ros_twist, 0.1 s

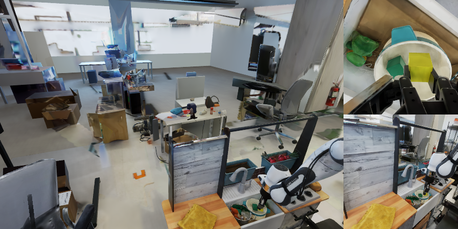R 583 -81 -10, 7 8 -99, -58 82 2, 30. Camera 4 646 972, 89 -21 -41, -23 -97 0

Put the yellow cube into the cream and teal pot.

twist: {linear: {x: -0.006, y: -0.008, z: -0.037}, angular: {x: 0.00, y: 0.00, z: 0.00}}
gripper: {position: 0.000}
